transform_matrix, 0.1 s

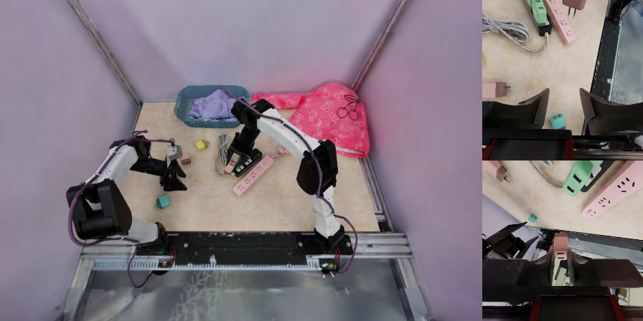R 264 36 170, -22 44 -87, -37 -86 -35, 27. L 220 224 123, 3 -82 -58, -90 -27 34, 65. Camera -107 -21 856, 49 3 -87, 0 -100 -3
right matrix: 0.903 -0.366 -0.224 0.264 -0.240 -0.864 0.442 0.036 -0.356 -0.346 -0.868 0.170; gripper: 0.027
left matrix: 0.429 -0.903 0.026 0.220 -0.511 -0.267 -0.817 0.224 0.744 0.337 -0.576 0.123; gripper: 0.065

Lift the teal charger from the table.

right matrix: 0.878 -0.455 -0.150 0.261 -0.387 -0.858 0.337 0.022 -0.282 -0.238 -0.929 0.169; gripper: 0.012
left matrix: 0.415 -0.909 0.038 0.197 -0.633 -0.319 -0.705 0.270 0.653 0.268 -0.708 0.118; gripper: 0.066
